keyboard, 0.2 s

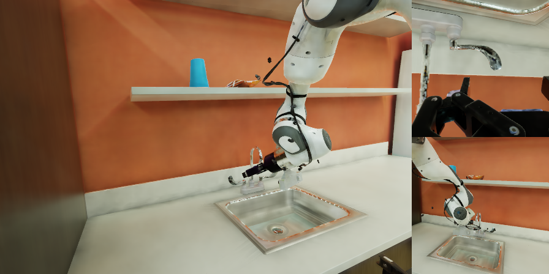R 176 277 837, -57 50 65, -75 0 -66, 83. Camera 421, -1 13 99, 100 5 0

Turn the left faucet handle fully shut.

esc
